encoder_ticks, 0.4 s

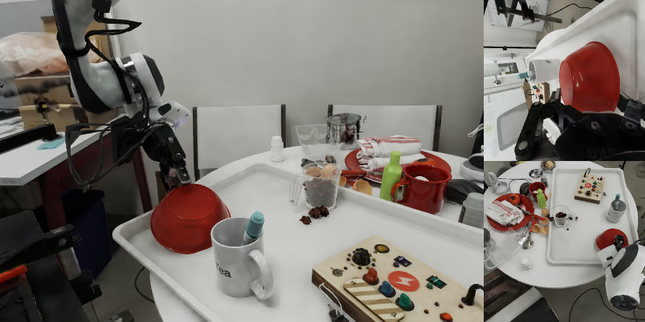R joints 24 59 16 -94 -47 97 77, 443 182 74, -14 -79 -59, 8 59 -81, 83. Camera 159 -364 396, 58 72 -39, 76 -65 -6
2323,2722,2229,983,1516,3146,2926,83

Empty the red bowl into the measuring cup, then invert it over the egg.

2308,2707,2225,949,1504,3165,2930,83
